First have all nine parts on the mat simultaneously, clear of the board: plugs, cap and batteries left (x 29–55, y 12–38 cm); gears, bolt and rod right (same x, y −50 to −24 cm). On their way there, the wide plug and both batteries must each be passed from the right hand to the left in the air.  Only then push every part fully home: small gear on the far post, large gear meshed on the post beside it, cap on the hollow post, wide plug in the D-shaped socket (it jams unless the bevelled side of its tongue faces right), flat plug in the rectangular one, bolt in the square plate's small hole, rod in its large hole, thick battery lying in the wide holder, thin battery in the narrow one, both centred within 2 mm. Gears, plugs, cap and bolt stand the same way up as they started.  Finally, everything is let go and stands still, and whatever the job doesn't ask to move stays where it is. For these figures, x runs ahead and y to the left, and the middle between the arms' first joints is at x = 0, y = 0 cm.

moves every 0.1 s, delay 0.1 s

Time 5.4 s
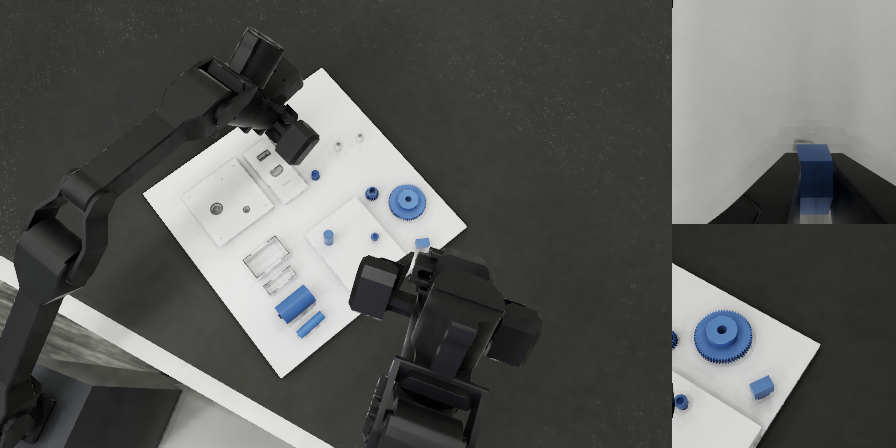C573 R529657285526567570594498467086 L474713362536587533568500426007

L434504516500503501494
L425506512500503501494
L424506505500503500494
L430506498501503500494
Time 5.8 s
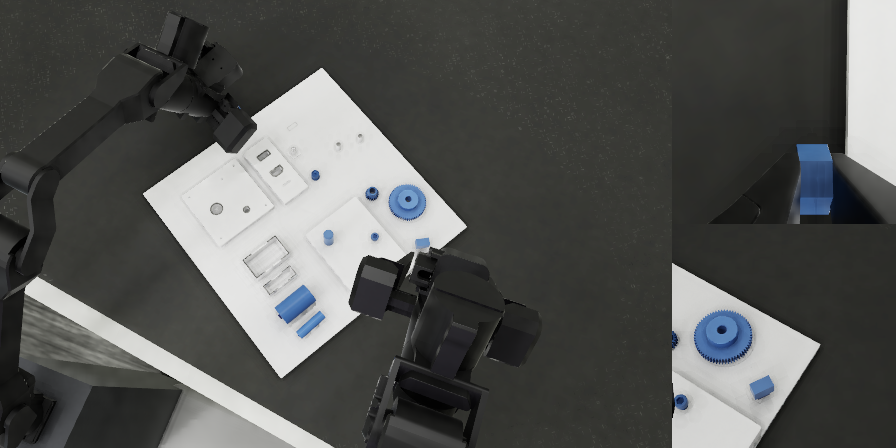C573 R529657285526567570594498467086 L445714367537588531565499424007

L444505495501503500494
L467503494
L487501497
L498500499
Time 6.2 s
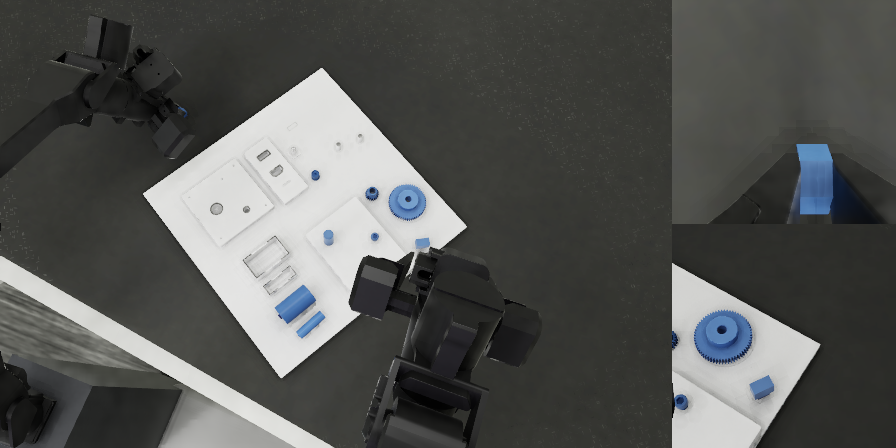C573 R529657285526567570594498467086 L430716365538587530563500422007

hold
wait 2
R498503503499499500500
R494510510495497502500
R487519520491494503500
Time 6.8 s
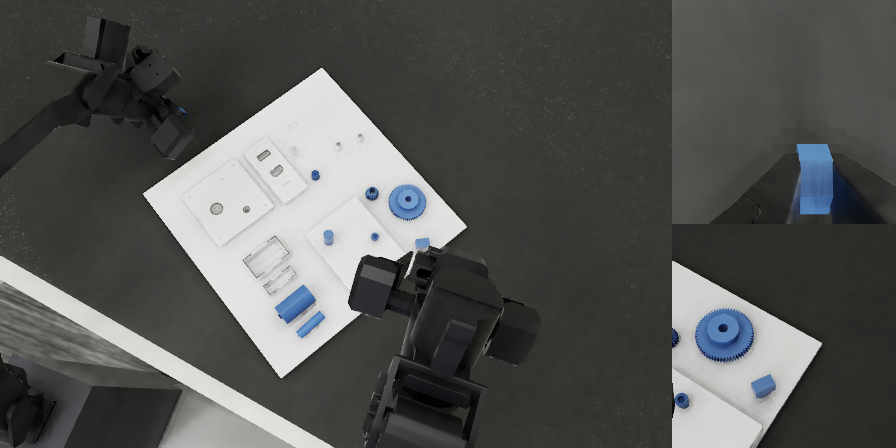C573 R528659286524569568595497469086 L430715365538587530563500422007

R480529528487492505500
R473538533483490505500
R467546534481489505500
R461552532479488505500
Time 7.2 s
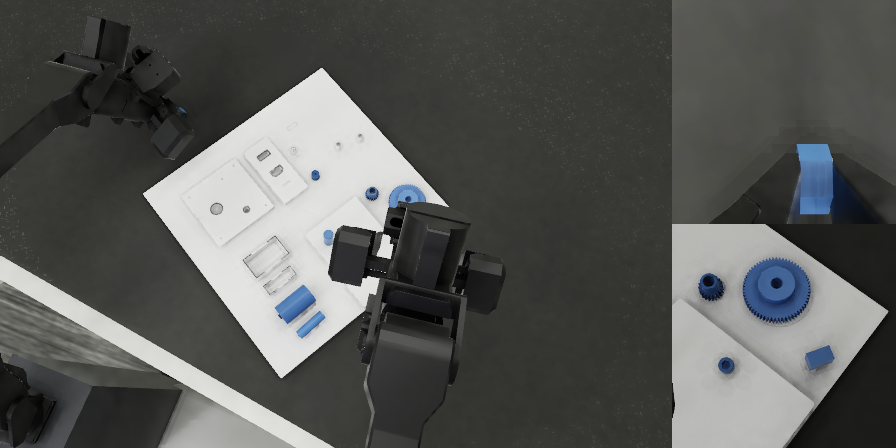C573 R518674298511584553598498483086 L430715365538587530563500422007

R458554528479488504500
R457555522480489503500
R459552516481490501500
R465546510484491501500
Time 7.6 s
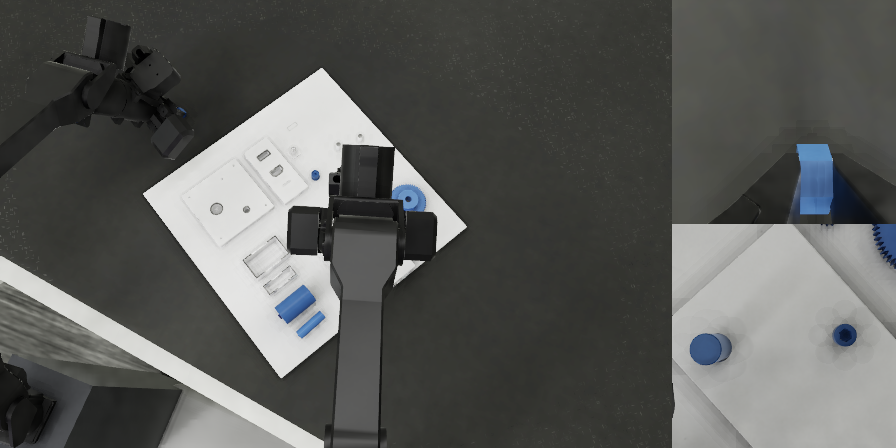C573 R503693306502595531600499497086 L430715365538587530563500422007

R473535505488493500500
R484521502493496500500
R493508501497499500500
hold
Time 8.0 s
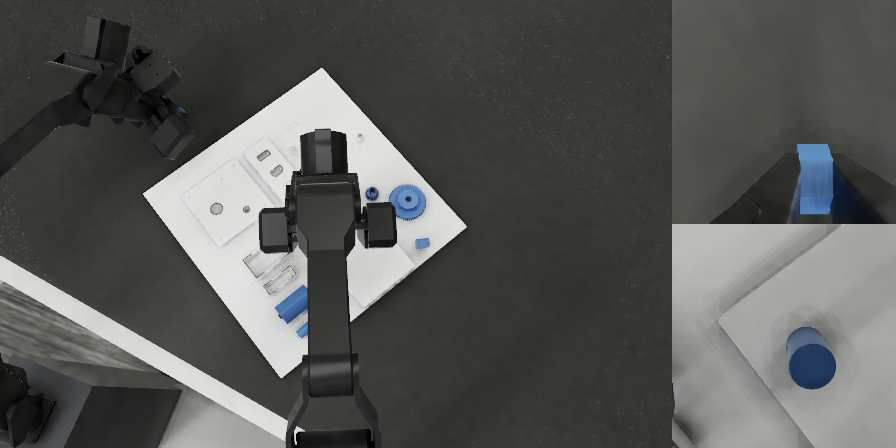C573 R493706308499599516600500506086 L430715365538587530563500422007

hold
hold
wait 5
R500504501500500500460 L500503500
R501510502500500500460 L501505500
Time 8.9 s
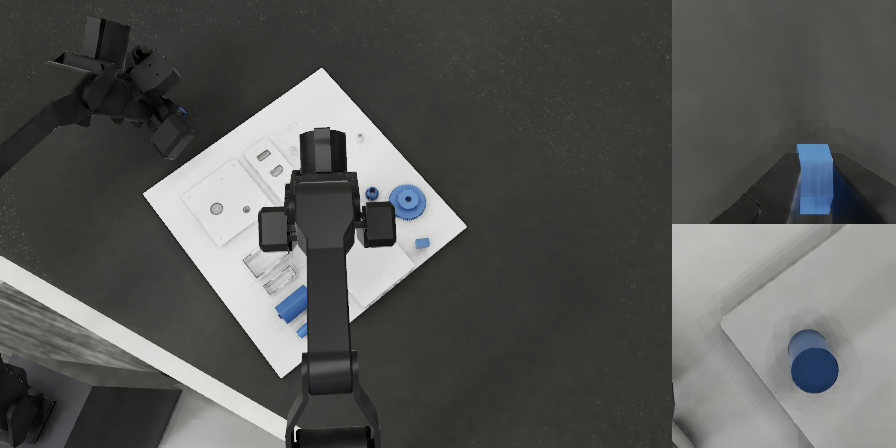C573 R493706308499599516600500505071 L430716365538587530563500422007

R500513502500500500461 L500508500
R500512502500500500482 L500510499
R500512501 L500508500
R500512501 L499506501
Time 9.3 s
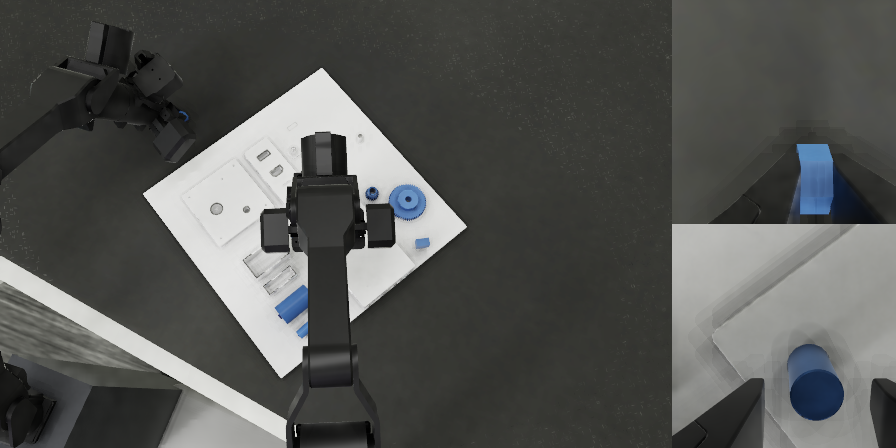C573 R493710309499599516600500505032 L430718365538587530563500422007

R500510502 L499503500
R500507501
R500504500500500500476 L500500500500500500515
R500502499500500500476 L500500500500500500515
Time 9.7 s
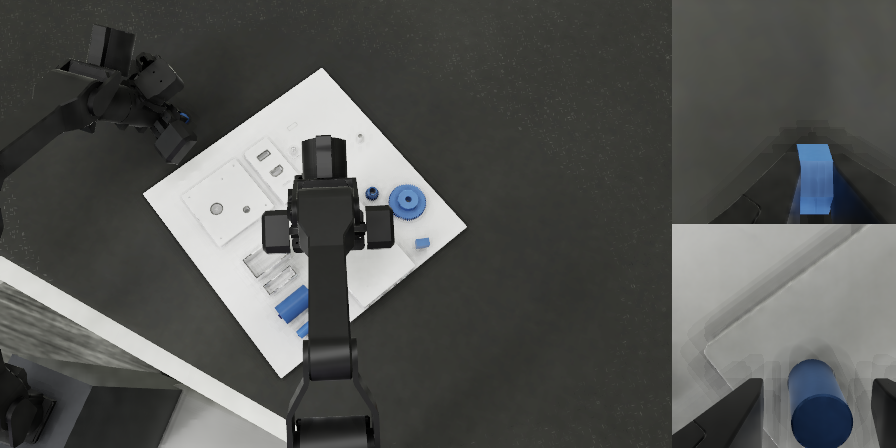C573 R493714309499599516600500505018 L430720364538587530563500422007

R500501500500500500491 L500500501501500500514
hold
hold
hold
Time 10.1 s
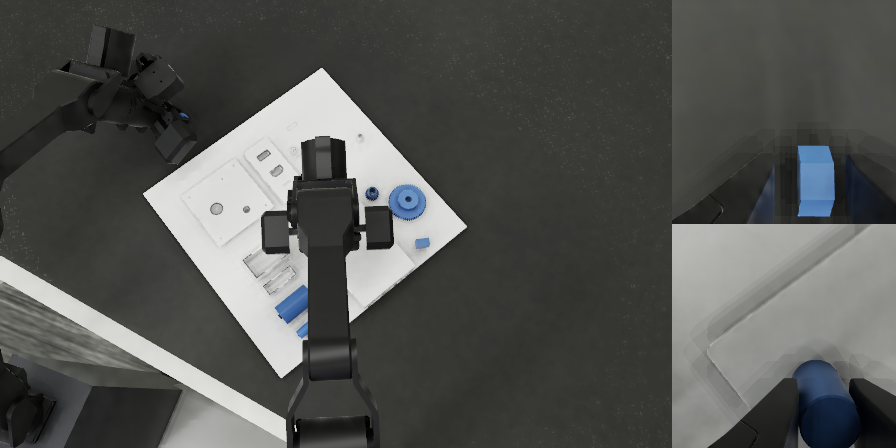C573 R493714309499599516600500505012 L430720365538587531563500422021

R500500500500500500505
L500498500
L500497500
R500495500 L500492500
R500490500 L499488500
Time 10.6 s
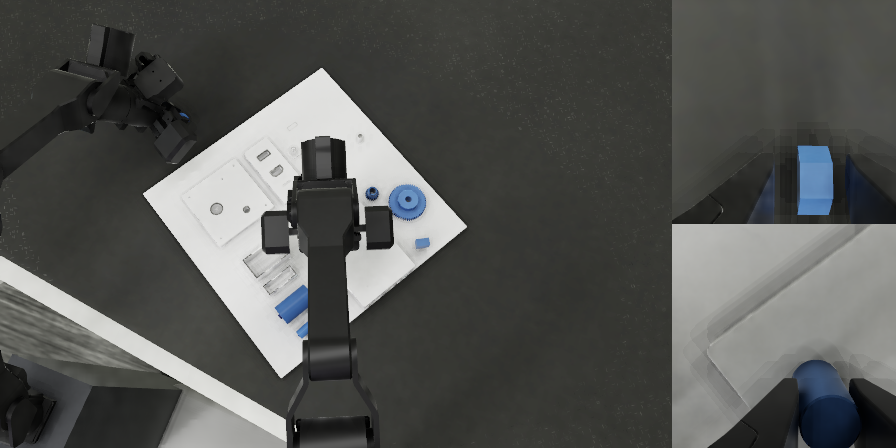C573 R493714309499599516600500505012 L430719365538587531563500422021

R500487500 L499485500500500500509
R500486500 L500486499499500500509
R500492499 L500491500
R500495500 L500497500
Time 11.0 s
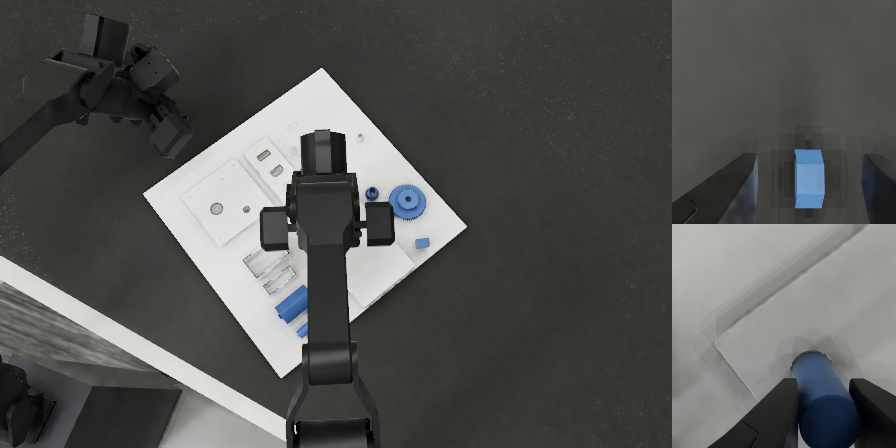C573 R493709309499599516600500505012 L430713365538587530563500422030

R500496500
R500495499
R500495499
R500495499
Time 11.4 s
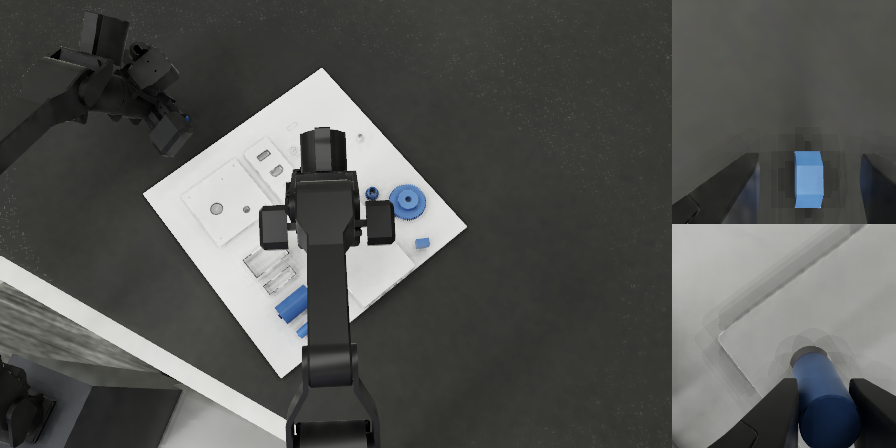C573 R493708309499599516600500505012 L430713365538587530563500422030

R500496500
R500496500
R500495500
R500495500
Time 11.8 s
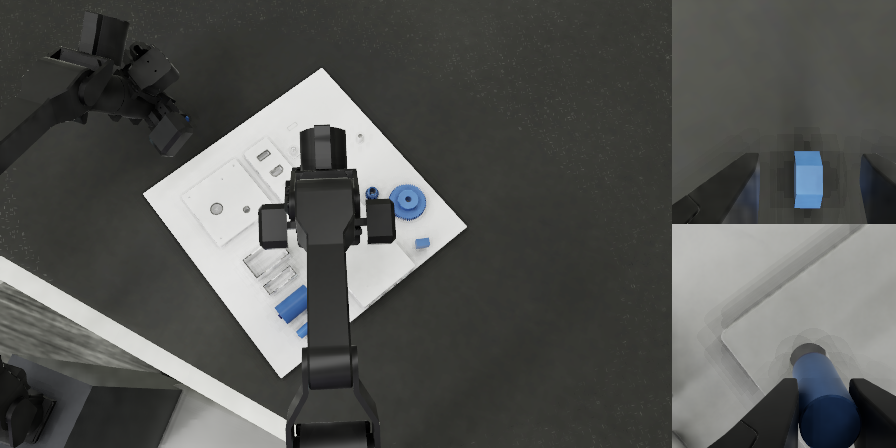C573 R493706309499599516600500505012 L430713365538587530563500422030

R500495500
R500495499
R500495500
R500497499
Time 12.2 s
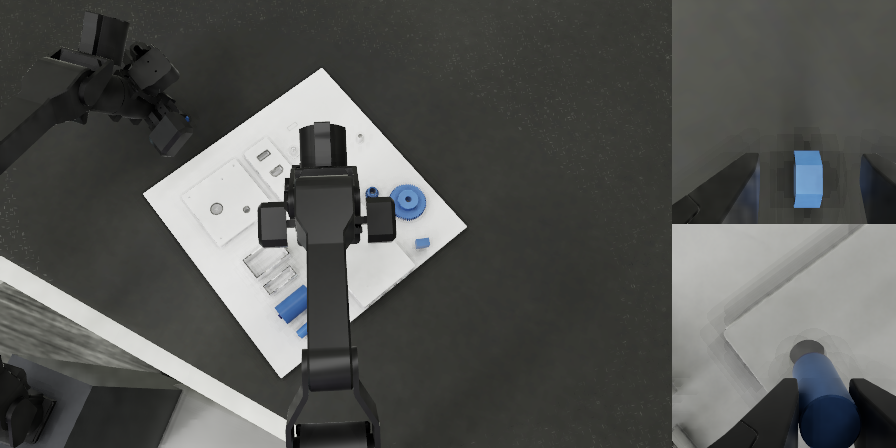C573 R493704309499599516600500505012 L430713365538587530563500422030

R500499500
hold
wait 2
R511500499500503500500
R538500497500509500500
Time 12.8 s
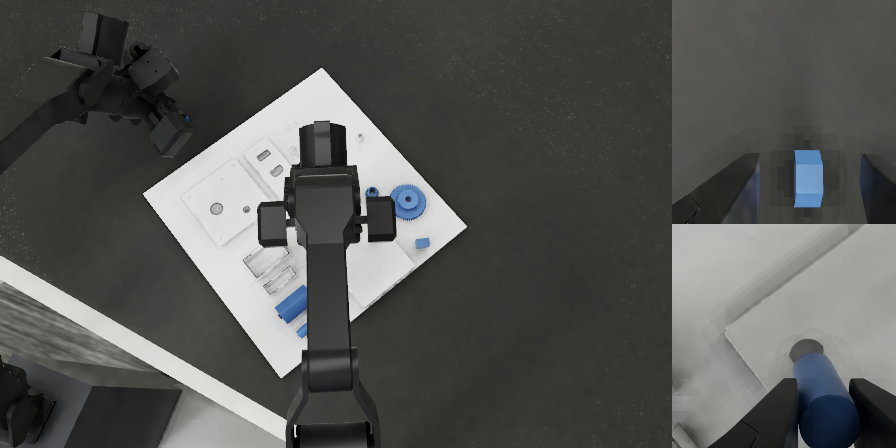C573 R493704309499599516600500505012 L430713365538587530563500422030

R570500491500517500500
R589499482501522500500
R590500474501524500500
R576500472500521500500
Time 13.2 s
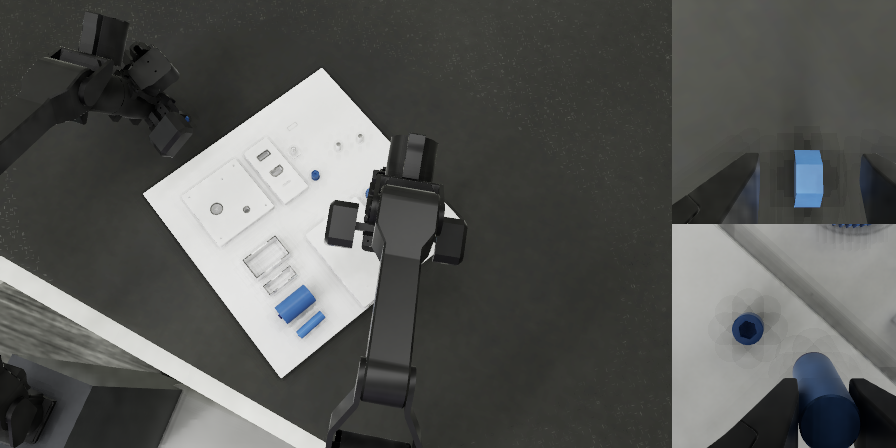C573 R526704303504599516597500475012 L430713365538587530563500422030

R548501479500513500500
R519500490500505500500
R502500498
hold
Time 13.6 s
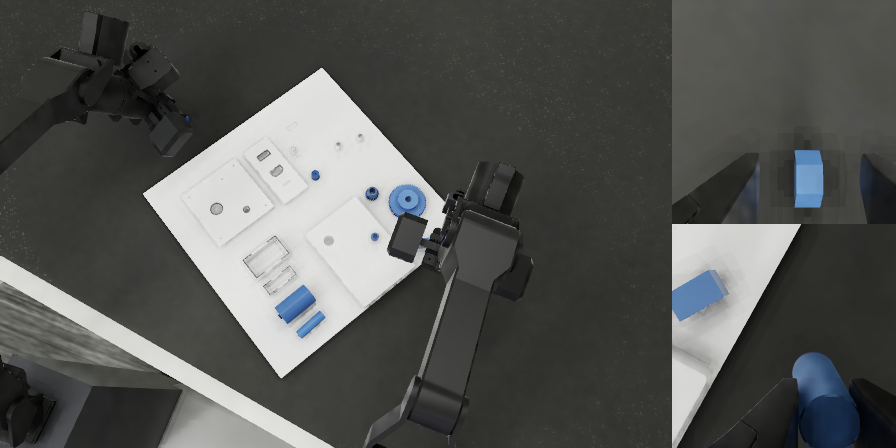C573 R538704298506599516593500464012 L430713365538587530563500422030

hold
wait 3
R500505500
R500511500
R500513500
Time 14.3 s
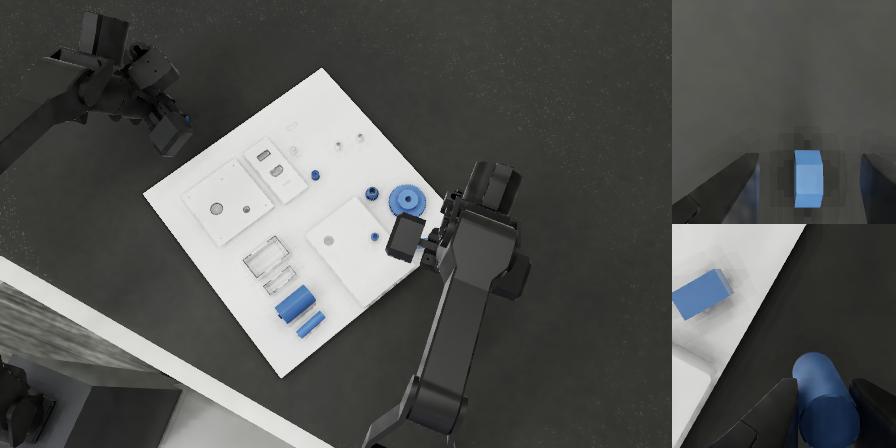C573 R538706298506599516593500464012 L430713365538587530563500422030

R500513500
R500513500
R500514501
R500513501
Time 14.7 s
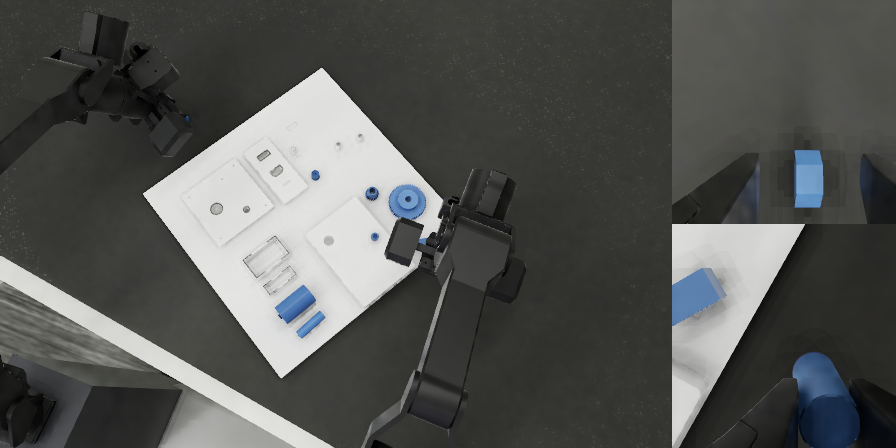C573 R538711298506599516593500464012 L430713365538587530563500422030

R500513501
R500508500
R500506500
R500504500
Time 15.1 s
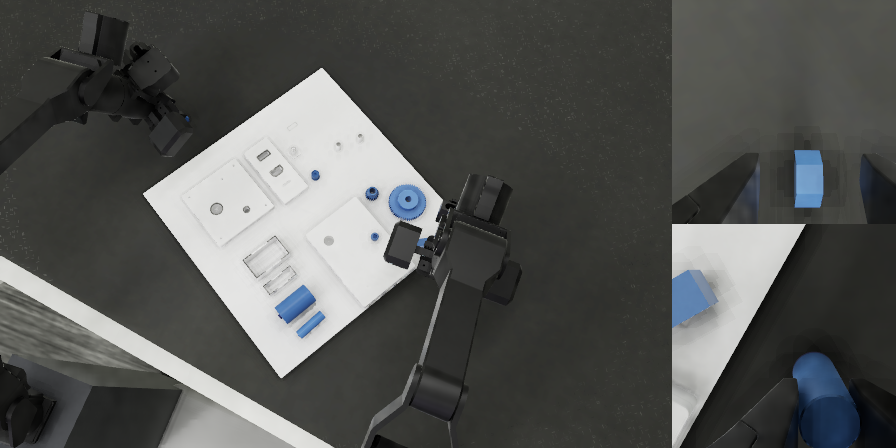C573 R538715298506599516593500464012 L430713365538587530563500422030

R499503499
R500501499
R500501500500500500515
R500501500500500500515
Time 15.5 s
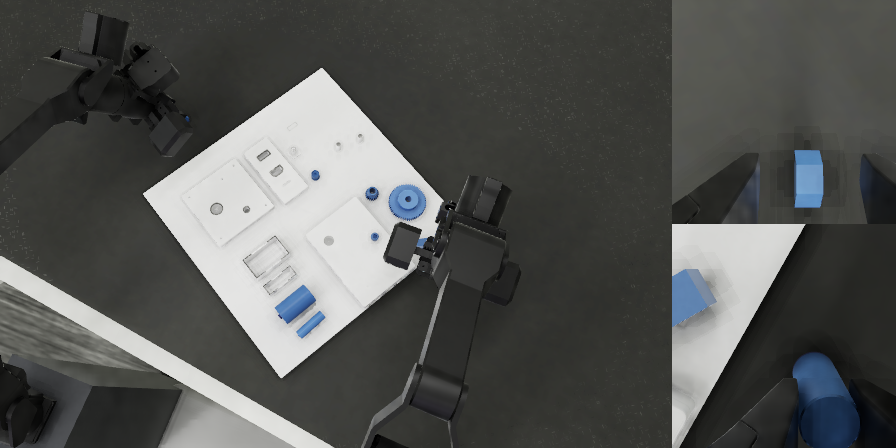C573 R538715298506599516593500464018 L430713365538587530563500422030

R500501500500500500510
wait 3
R500498500
R500496500
R500492500
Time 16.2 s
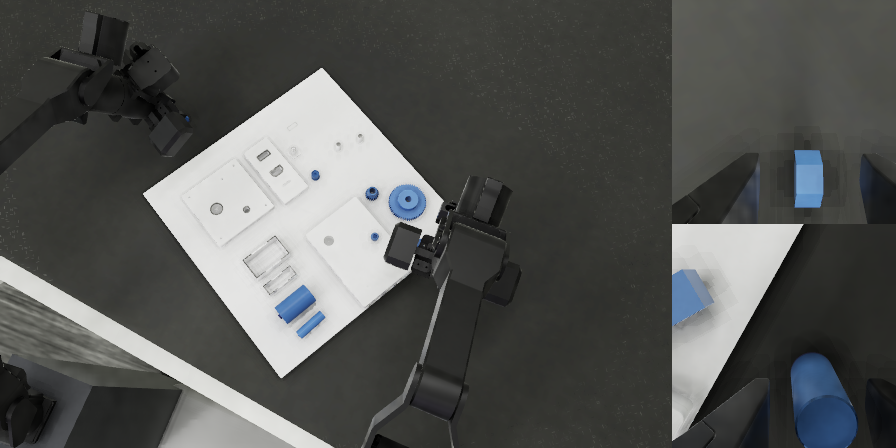C573 R538715298506599516593500464028 L430713365538587530563500422030

R500488500
R500486500
R500486500
R500486500
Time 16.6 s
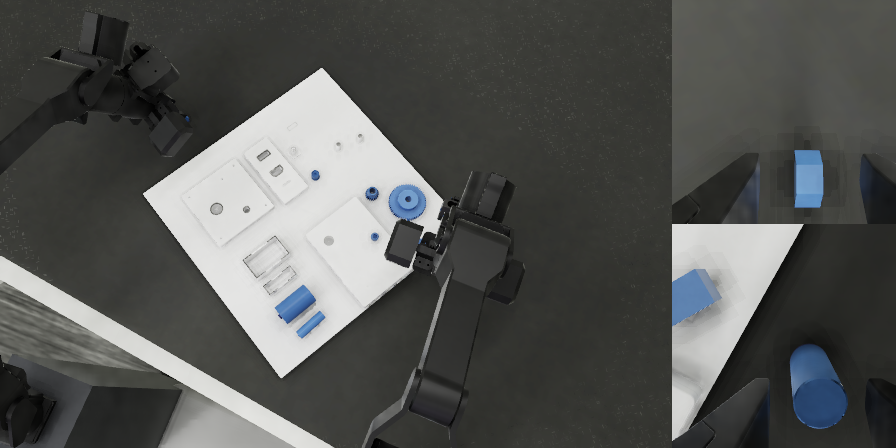C573 R538711298506599516593500464028 L430713365538587530563500422030

R500485500
R500490500
R500497500
hold
